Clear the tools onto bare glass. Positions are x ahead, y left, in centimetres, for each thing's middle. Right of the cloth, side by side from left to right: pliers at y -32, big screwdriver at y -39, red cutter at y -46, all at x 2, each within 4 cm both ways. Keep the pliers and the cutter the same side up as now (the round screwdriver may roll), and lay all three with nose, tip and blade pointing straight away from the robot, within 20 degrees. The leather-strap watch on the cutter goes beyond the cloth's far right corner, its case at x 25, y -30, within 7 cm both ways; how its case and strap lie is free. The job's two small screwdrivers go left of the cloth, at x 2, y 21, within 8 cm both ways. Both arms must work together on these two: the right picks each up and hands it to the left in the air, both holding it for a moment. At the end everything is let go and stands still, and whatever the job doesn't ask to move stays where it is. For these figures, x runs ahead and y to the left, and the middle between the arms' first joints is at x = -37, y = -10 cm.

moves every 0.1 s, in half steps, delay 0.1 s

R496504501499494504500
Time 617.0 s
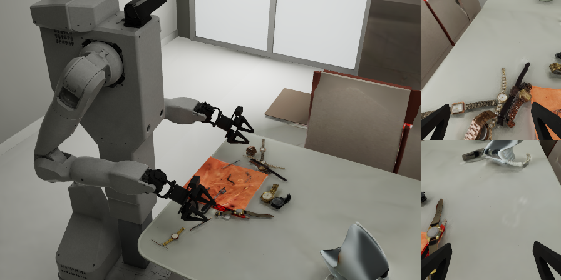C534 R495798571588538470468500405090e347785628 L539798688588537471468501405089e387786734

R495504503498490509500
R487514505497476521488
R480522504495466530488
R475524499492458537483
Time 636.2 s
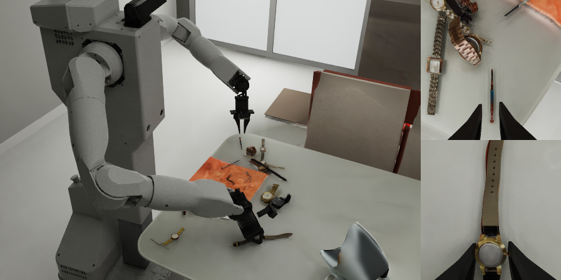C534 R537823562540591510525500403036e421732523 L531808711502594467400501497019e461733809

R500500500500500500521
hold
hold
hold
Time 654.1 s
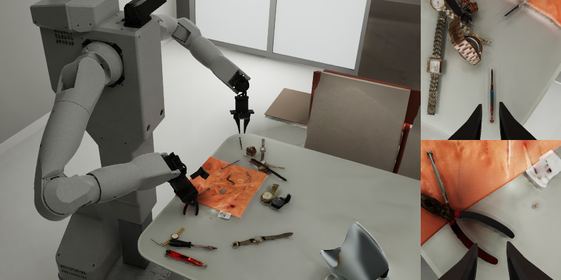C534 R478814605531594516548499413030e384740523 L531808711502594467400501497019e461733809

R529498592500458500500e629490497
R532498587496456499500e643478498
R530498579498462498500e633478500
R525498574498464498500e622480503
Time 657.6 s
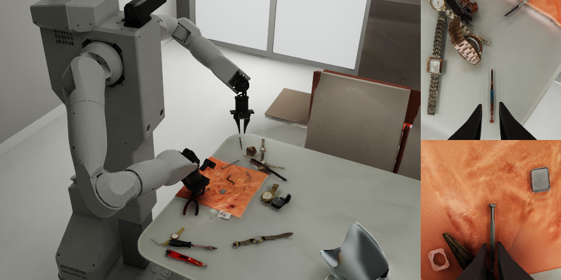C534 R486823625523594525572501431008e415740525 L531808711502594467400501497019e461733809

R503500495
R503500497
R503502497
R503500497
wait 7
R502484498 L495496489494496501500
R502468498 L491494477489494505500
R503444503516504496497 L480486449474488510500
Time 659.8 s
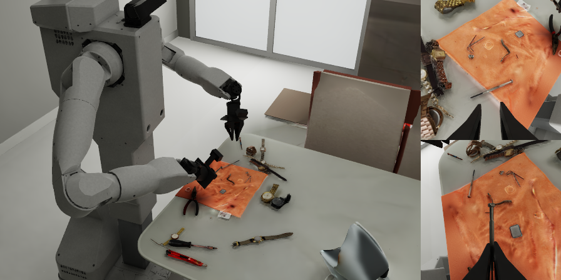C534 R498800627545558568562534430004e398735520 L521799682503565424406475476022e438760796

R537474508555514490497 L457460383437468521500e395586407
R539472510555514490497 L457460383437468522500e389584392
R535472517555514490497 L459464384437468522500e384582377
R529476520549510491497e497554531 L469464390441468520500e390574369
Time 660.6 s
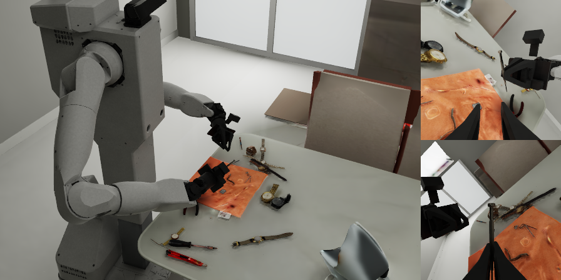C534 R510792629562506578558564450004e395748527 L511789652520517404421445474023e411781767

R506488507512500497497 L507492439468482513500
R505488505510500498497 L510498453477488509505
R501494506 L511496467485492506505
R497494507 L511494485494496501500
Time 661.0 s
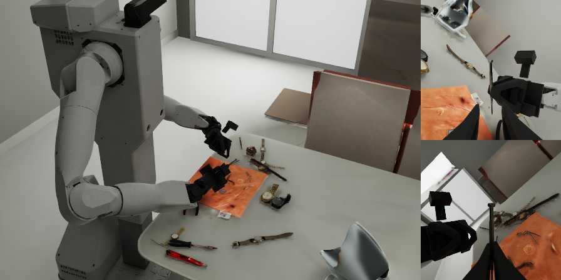C534 R512791629563501578559565452004e396749528 L510789641529501404428434478026e403786753

R499494504 L509494496
R499494504 L504496499
R497494505 L504498499
R499494504 L504498499
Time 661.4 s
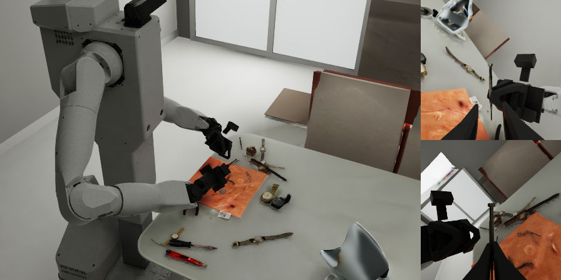C534 R512791630563500578559566452004e396750528 L511788640530500404429433478027e403787751

R498496502 L504498499
hold
hold
hold
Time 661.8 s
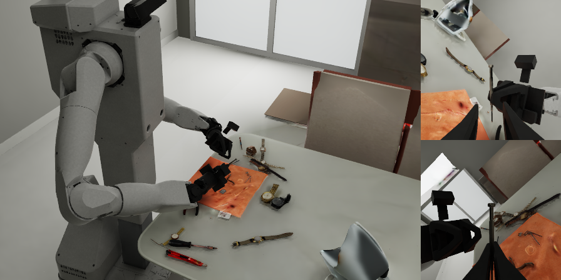C534 R512791630563500578559566453004e396750528 L511788640530500405429433478027e403787750

hold
L503498493
L508494488
L518488471
L523484458
L521486450
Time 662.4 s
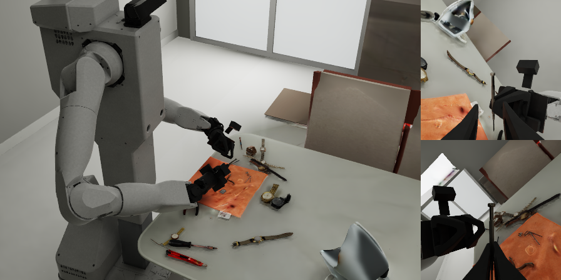C534 R512791630563500578559566453004e396750528 L514786637531500405429434477027e406788748

L518490455
L511498467
L505502478
L502502489500500500473
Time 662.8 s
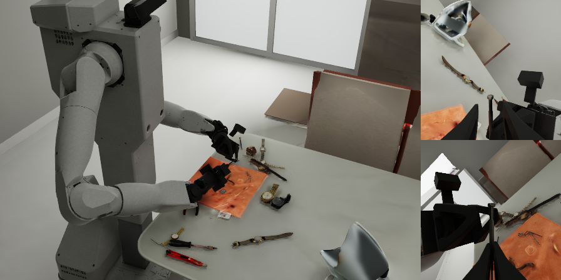C534 R512791630563500578559566453004e396750528 L518784630531499405429433478027e410791742

L499504494500500500473
L497504497502502500486
L495504497
L496504499
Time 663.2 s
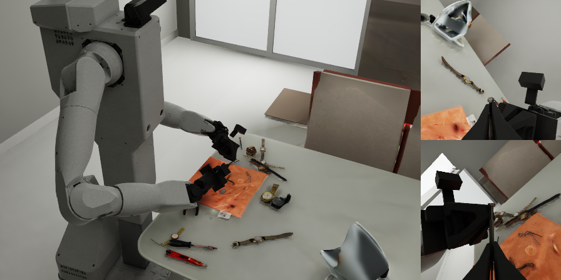C534 R512791630563500578559566453004e396750528 L518784629531499405429433478003e411791741

L495502497
L496502499
L495502497
L498502498
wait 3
R500500500500500500521
R502500500500500500521
R502500500500500500516
L505498505
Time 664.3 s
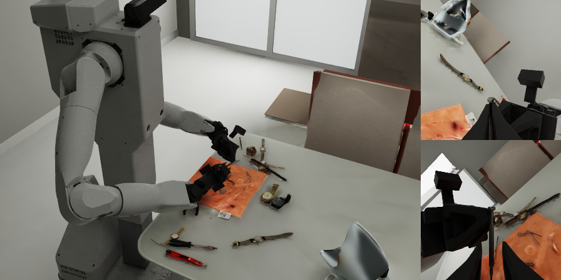C534 R512791630563500578559566453023e396750528 L517785628530500404429433478003e411791741

L505498503
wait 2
R489500488 L504504518
R480500476498498498500 L503508532
R467510464481488496500 L504520563511504495497
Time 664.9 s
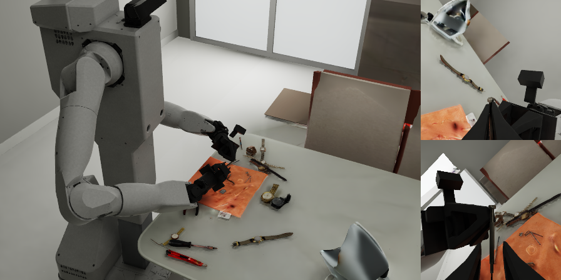C534 R511791629562499579559566454024e395749528 L518784630530499404428434478003e411791743

R458518460464478496500 L501530584523510493497
R459518464455472494500 L501532584535516490497
R483502477472484494500 L502518553526514490497
R484506483472482494500 L498514546530518489497
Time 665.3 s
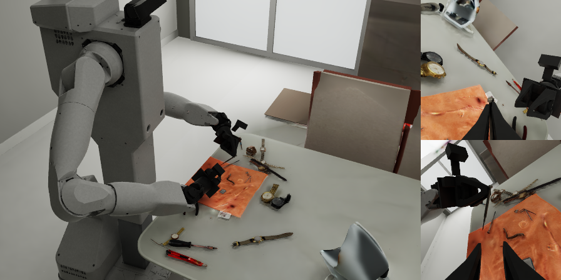C534 R503795623550516585568553450024e393741523 L519791645524513404424441473003e415787757

R467520491462472494500 L501516557538522487497
R457528491454466494500 L503522577547526483497
R468520485453470490506e502478489 L512524590553526480497e591430619
R471518488455470490506e506484492 L508524590555528479497e597416619
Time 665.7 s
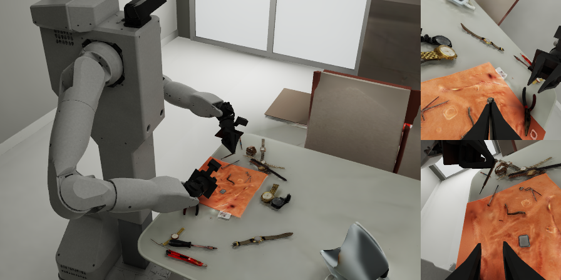C534 R496799622533538586580537453025e394737520 L519794655513533407417453472003e425780772

R462524496455468492505 L505526595559532478497e606402622
R454532498454466494500 L505530603565534477497e614384624
R466522493455468492500 L507532611568536476497e620368620
R470518495455468490500 L509534621574538475497e627352617
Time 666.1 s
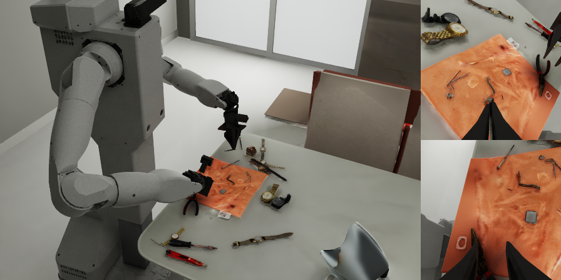C534 R486807620515567573592516466031e397733519 L519798667504557418409469474003e439767788

R469518499455468490500 L511536629578540474497e632340610
R464520502457466491500 L513538637582542471497e632330601
R472516502463472492505 L514548642586544470497e628334586
R482512500468476493505e522512507 L517558646587544470497e622344569
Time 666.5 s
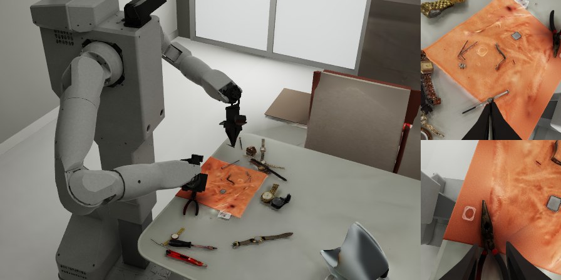C534 R480811620506584553598504482032e402732519 L519802677500574433404482480003e451755797

R488506501478484495500e510516510 L520578635576538472497e595378548
R491506506489492496500 L523590620562530476497e568414530
R484510504 L523584585539518483497e538458512
R492506500 L521564540515504493497
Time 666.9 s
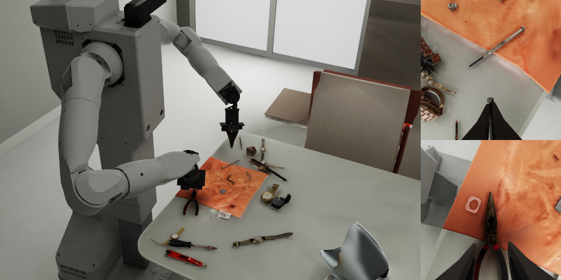C534 R478812620504591542600499492035e405733520 L520815694500593463400499497003e463741804

R498502498 L510534500
L493526489
Re491512504 L496512491498500500517
Re491512504 L501504496500500500517
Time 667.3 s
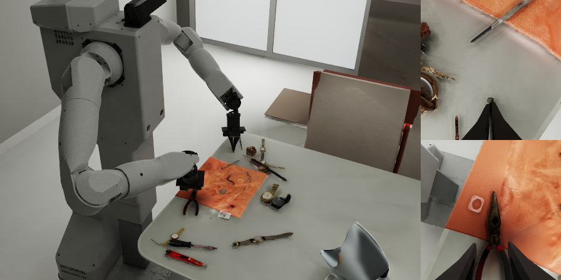C534 R478812619504591541600499493035e405734520 L521823698501594467400500497004e463741803

R494504501 L502502498500500500514
R494502501
R504496499 L499502496
R506496499 L497502497
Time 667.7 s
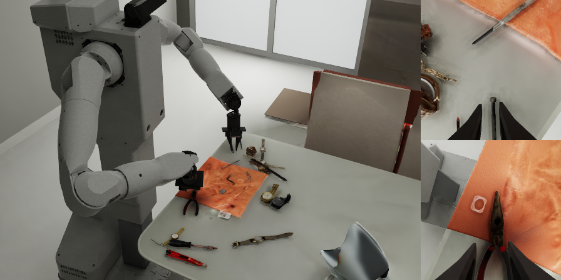C534 R477813620503591541600500493035e404735520 L522823698501594467400500497019e463742803

hold
hold
hold
hold
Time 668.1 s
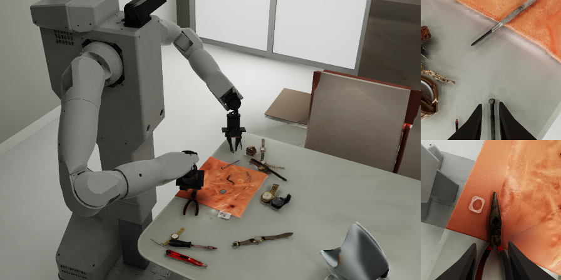C534 R477813620504591542600499493035e404735520 L521823697501594467400500497019e463742803

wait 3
R500508502 L500490500
R503514503 L500480500
R504528507500502502500 L500460502
R507540511 L503438503
R503544512 L505438505
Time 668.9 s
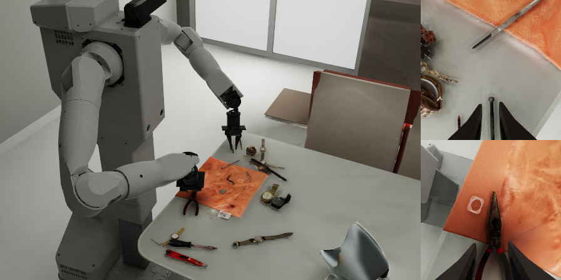C534 R478815620504591541600500492035e404736521 L521818697501594466400500497019e464740804

R499540513 L501448506
R500528508e494524512 L499466504
R503516505e492518510 L497478505
R497508505502500500478 L499490504e508480506
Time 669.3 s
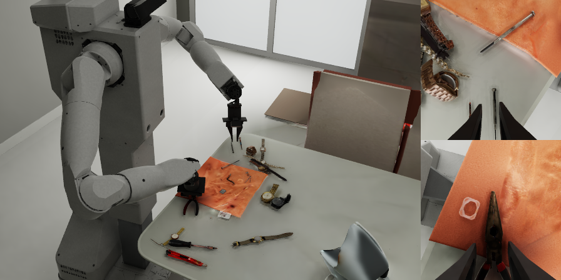C534 R478822621504591541600500491035e405740523 L522809696502594466400501497019e466735806

R495506503502500502478 L499496504e507484505
R498502502500500500489 L501498504
L507494503
L505494503
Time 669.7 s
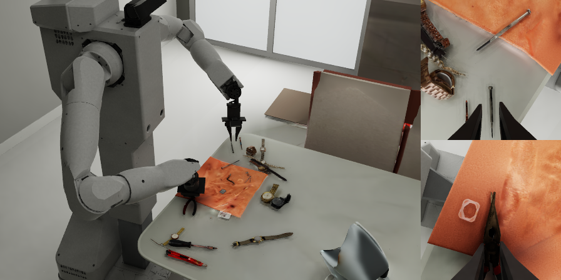C534 R478822622504591542600500492017e404741524 L521809697501594467400500497019e466734806

hold
R500500502500500500506
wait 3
R500486500
R500470500
R505446487500514500500
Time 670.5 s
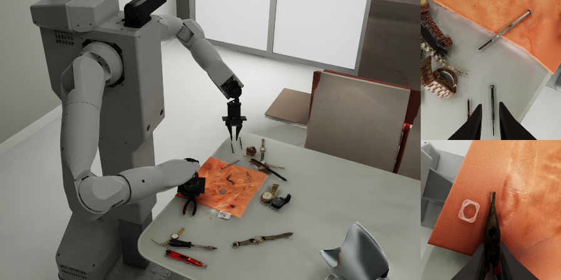C534 R478822622503591541600500491017e404741524 L521809698501594467400500497019e467733806

R511424477502526500500
R520440461499542496500
R513470456498552498500
R501492461501554504500
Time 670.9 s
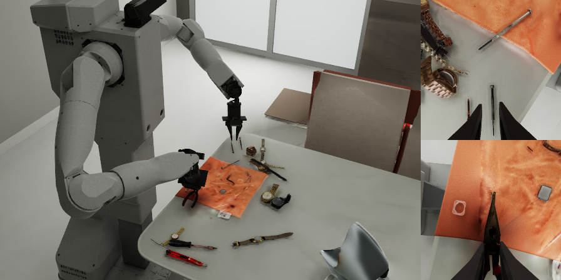C534 R483809617515591539595498469017e399738522 L521809698501594467400500497019e467733806

R492500465503554505500
R503502458500556502500
R504502456500558502500
R502506456501562504500
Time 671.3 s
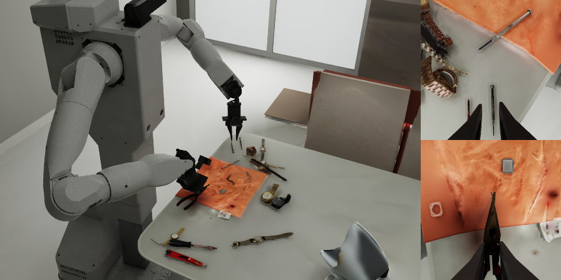C534 R485808609528590532578499437017e389741523 L522809697501594467400500497019e467733806

R504508454501566504500
R507504449501568504500
R512502446500568502500
R507506451501570504500
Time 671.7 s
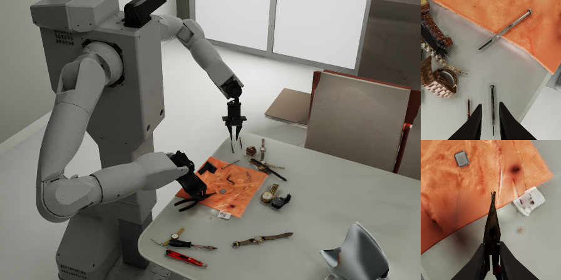C534 R488808600538591519549498413017e382744525 L522809697501594467400500497019e467733806

R505510458503572503500e494512508
R505510460505572503500e507504503
R513502450502570502500
R531496438495566497500
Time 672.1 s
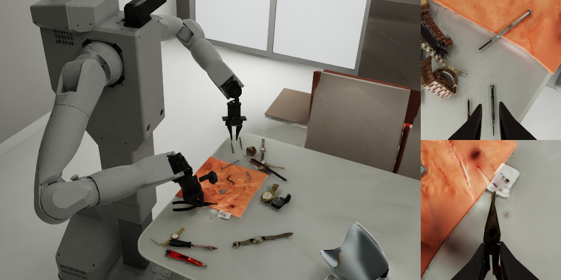C534 R487811594540592504508501400017e380748528 L522809697501594467400500497019e467733806

R521508458503550495500e558440458
R508510490502526502500e588398435
R524510462497528497500e613374429
R535520439495538495500e632362429
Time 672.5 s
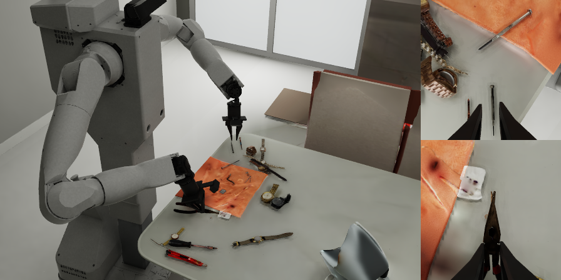C534 R488814591539592496485502401017e384746526 L522809697501594467400500497019e467733806

R525544439495536497500e614388443
R519564440494532499500e597412457
R518564436493530497500e580428465
R521556438493526497500e564444473
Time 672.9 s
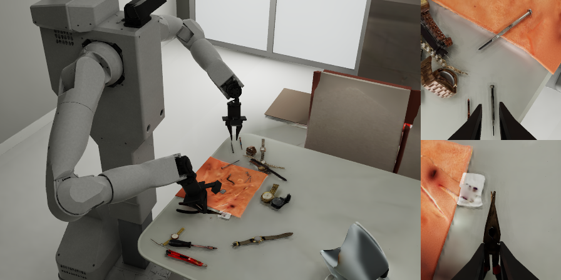C534 R490817591539592494480502402017e392740522 L522809697501594467400500497019e467733806

R520540444493520495520e549456481
R520524454493516495520e534470486
R520506469495510497512e521482493
R519496485
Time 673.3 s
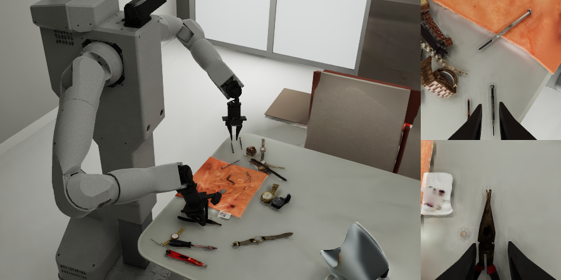C534 R490823585538592488471500404035e397735520 L522809697501594467400500497019e467733806

R514494491
R505496497
R504498499
hold
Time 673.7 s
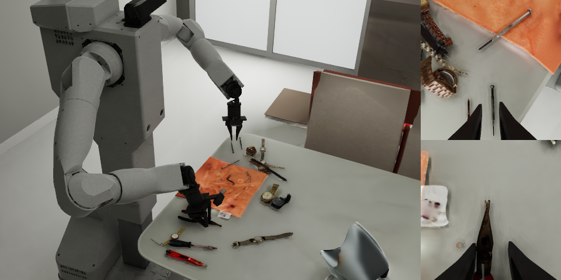C534 R492823583539591487469499405036e398734520 L522809697501594467400500497019e467733806

hold
R500486500
R500474500
R501448496500492498505
R503424495500484498505
R506422488500480498515
R506432488500480498512
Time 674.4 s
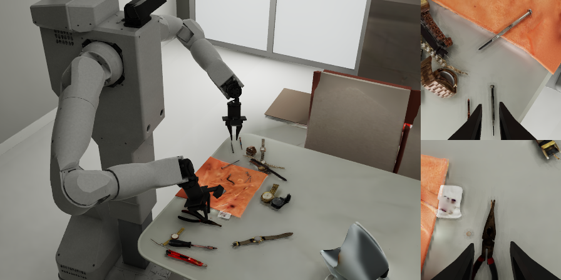C534 R492813584540591490477499403042e397730518 L522808697501594467400500497019e467733806

R501454494500486500510
R499470494500490500505
R499486496
R500494498
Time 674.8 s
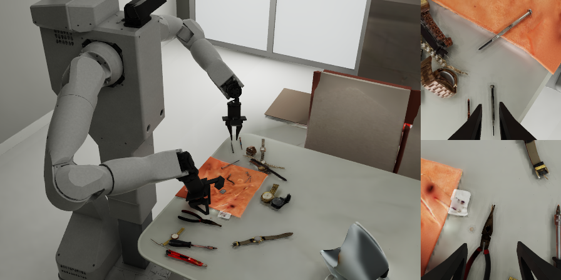C534 R493805583541591494486500401055e395725516 L522808697501594467400500497019e467733806

R501498496
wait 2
R500506500500504500500
R498514500500508500500
R495532507498514500487
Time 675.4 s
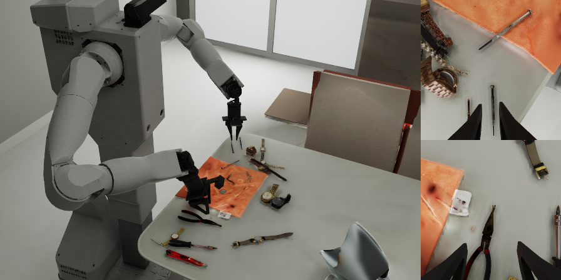C534 R493805583542591494485500401055e395725516 L522808697501594467400500497019e467733806

R491550516500518500487
R487560523502520502483
R488560519500520502491
R501546506498516500495e569478499
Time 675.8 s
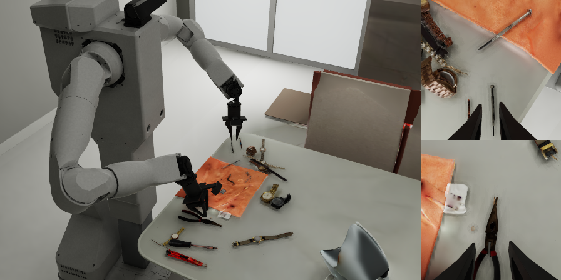C534 R489814586539591490475500403034e398729517 L522808697501594467400500497019e467733806

R524534497497514495500e552496504
R520532498497508497500e525516511
R505530503
R490526502
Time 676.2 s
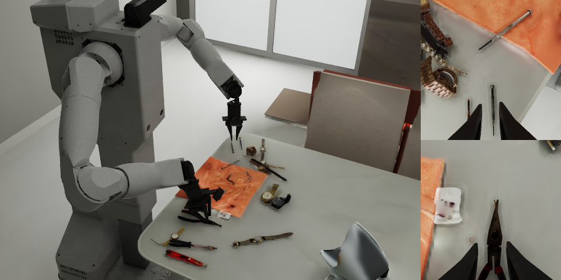C534 R493820586541590486468500405031e405728518 L522808697501594467400500497019e467733806

R492518502e479526509
R498508500500500500482e481522506
R492510500500500500482
R486512501499500504492
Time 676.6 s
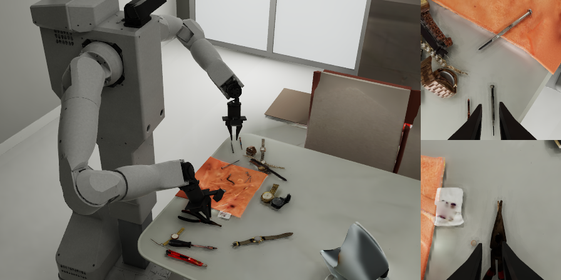C534 R493821587542590486468500405017e404732519 L522808697501594467400500497019e467733806

R492508500
R490510500e494506501
R493508497e488510503
R492508500e490508502
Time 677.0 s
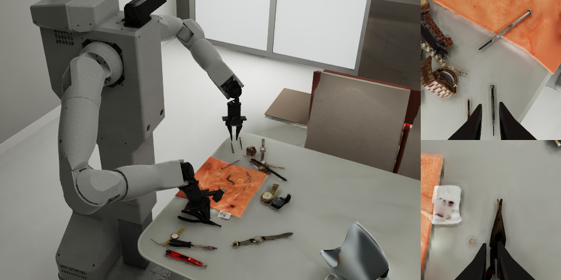C534 R492821587541590486468500405013e404731519 L522808697501594467400500497019e467733806

R492508500
R494506499e492506502
R494506499e492506502
R494506499e492506502
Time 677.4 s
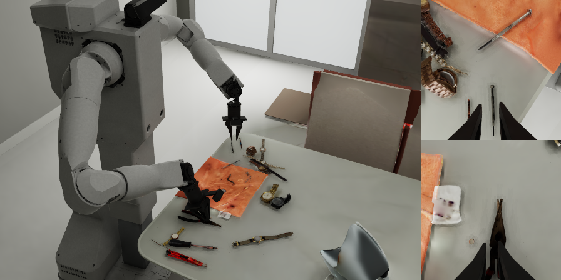C534 R492821586541590486469500405013e404731519 L522808697501594467400500497019e467733806

R494506499e492506502
R494506499e490506502
R494506499e490508502
R493500497
R495492497
R495490497500502502522
R497488497502502500522
R503490495502500498512e485504499
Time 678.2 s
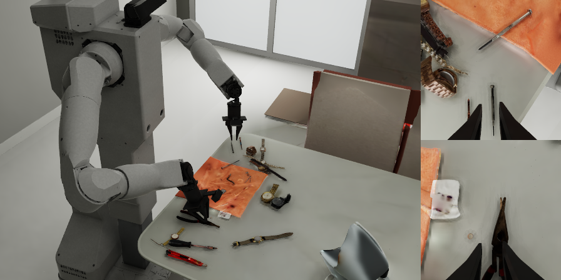C534 R491821586539591486468499405028e405729518 L522808697501594467400500497019e467733806

R505492493e486508501
hold
R491506504
hold
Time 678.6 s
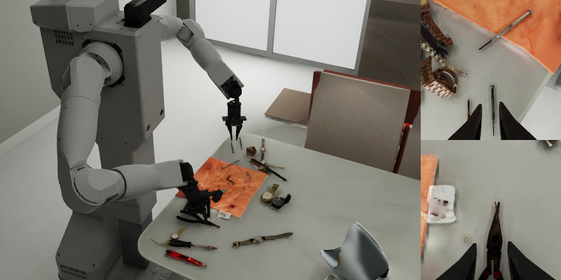C534 R491821585540590486468499405034e403730518 L522808697501594467400500497019e467733806

R502496502
R502496502
hold
hold
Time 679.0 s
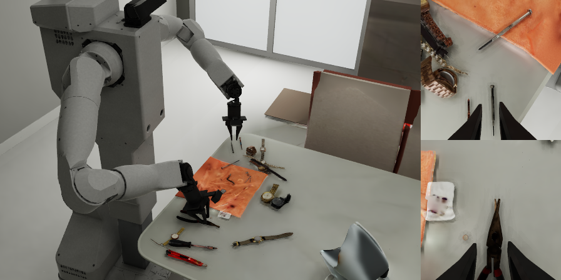C534 R491821585540591486468499405034e403730518 L522808697501594467400500497019e467733806

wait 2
R496502499
R489506498
R491506498
R495506495
R500508498
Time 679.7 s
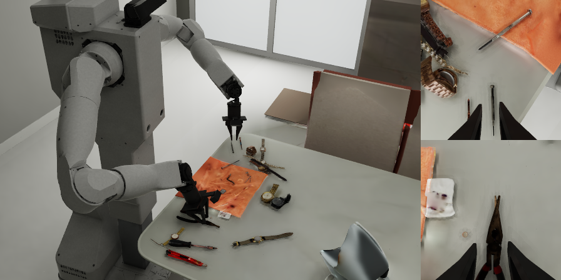C534 R490821585540591486468500405034e402730518 L522808697501594467400500497019e467733806

R500510498e487520507
R498512498e484526510
R490516500
R487518497
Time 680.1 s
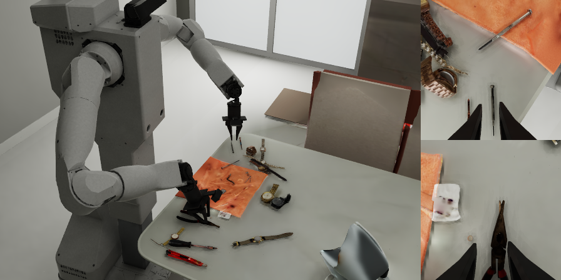C534 R491821586541590487468501405034e401732519 L522808697501594467400500497019e467733806

R493512497
R499508496
R500508498e486522509
R500500500
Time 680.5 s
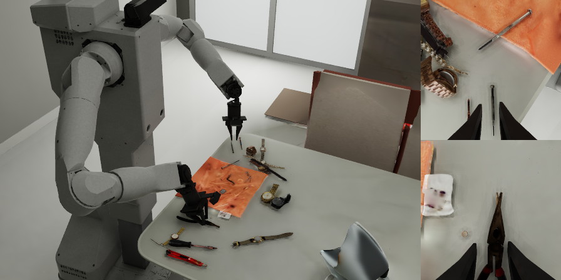C534 R490823586541590487468500405034e400733519 L522808697501594467400500497019e467733806

R500500500500500500500
R496504501
hold
hold
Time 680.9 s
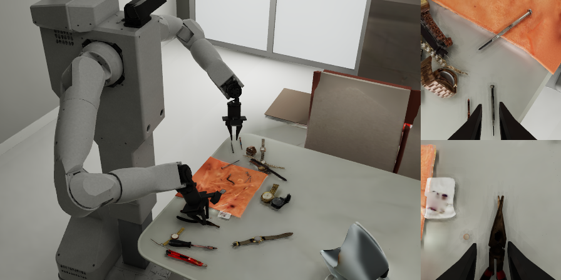C534 R490823586541590487468501405034e399734520 L522808697501594467400500497019e467733806

R502498498e498500500
R500498498500500500479
R500500498500500500479
R496502499500500500490
hold
